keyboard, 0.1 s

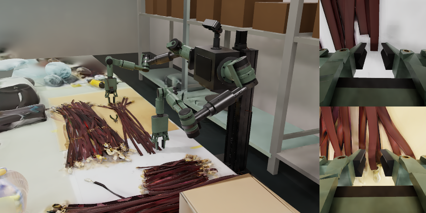R -397 824 2380, 0 100 -1, -95 -1 -32, 27. L 2 839 1609, 1 100 0, 93 -1 37, 27. Camera 864, 0 34 94, 100 0 0

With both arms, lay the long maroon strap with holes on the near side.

R> a1 f1 s1 z2 L> a2
